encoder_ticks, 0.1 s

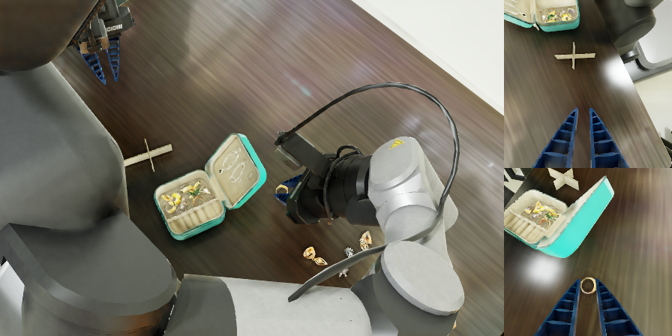R joints -58 -42 77 -62 58 -55 -10, 339 -58 37, -23 60 -76, 94 34 -1, 20. L joints -14 74 -31 -105 -81 -69 4, 224 269 104, -18 -47 -86, -94 34 0, 15. Camera 32 -357 955, 28 35 -89, 78 -62 0
1386,1572,2926,1346,2710,1422,1932,20,1892,2893,1694,851,1123,1265,2095,15

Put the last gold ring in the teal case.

1383,1559,2922,1333,2707,1418,1935,14,1892,2893,1694,851,1123,1265,2095,16
